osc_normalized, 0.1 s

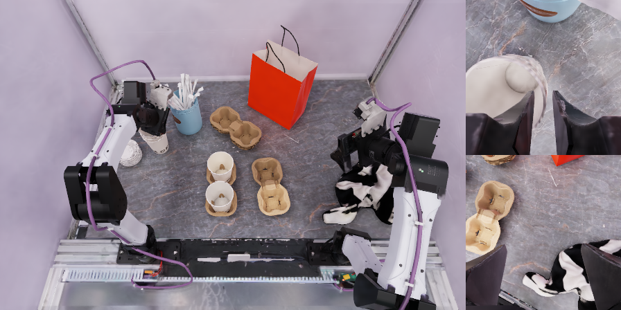R 218 -274 303, 72 40 -56, 50 -87 1, 85. L 390 284 149, 54 -20 -81, -42 -91 -5, 20. Camera -172 4 953, 49 3 -87, 1 -100 -3

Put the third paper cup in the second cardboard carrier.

[0.000, 0.000, 0.000, 0.000, 0.000, 0.000, -1.00, 0.002, 0.001, 0.001, 0.000, 0.000, 0.000, 0.57]
